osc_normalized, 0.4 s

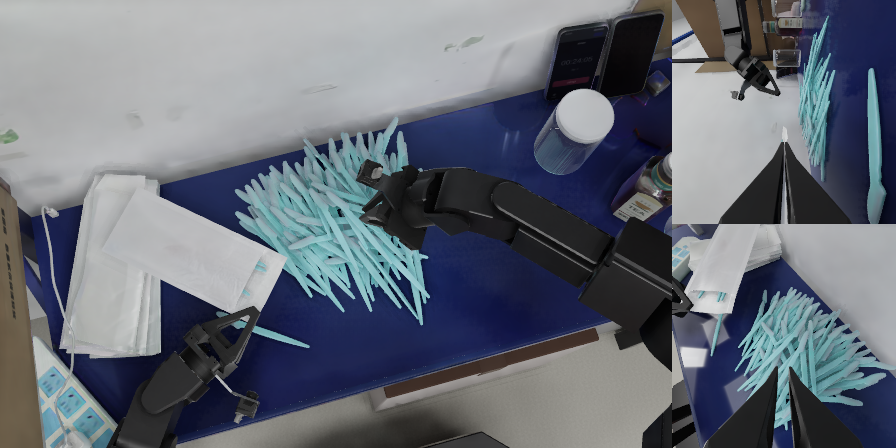R 530 -61 113, 26 61 -75, 84 -52 -13, 12. L 435 137 88, 49 -87 0, 0 0 -100, 1. Camera 219 74 1221, 27 -7 -96, -25 -97 0

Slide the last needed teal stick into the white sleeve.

[0.037, -0.309, -0.050, 0.075, -0.014, 0.024, 0.76, 0.000, 0.000, 0.000, 0.000, 0.000, 0.000, 1.00]
